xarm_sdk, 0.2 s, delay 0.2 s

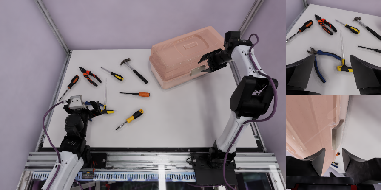R 464 -295 168, 42 21 -88, -80 -37 -47, 46. L 259 309 122, 98 9 -16, 11 -99 11, 92. Camera -126 11 858, 51 2 -86, 1 -100 -2
right.set_servo_cartesian([463.9, -295.3, 167.8, -151.8, 0.7, -64.6])
right.set_gripper_position(424)
left.set_servo_cartesian([258.8, 309.4, 122.4, 145.0, -79.1, 40.7])
left.set_gripper_position(850)

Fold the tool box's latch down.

right.set_servo_cartesian([468.7, -294.4, 130.5, -154.6, 0.8, -65.3])
right.set_gripper_position(416)
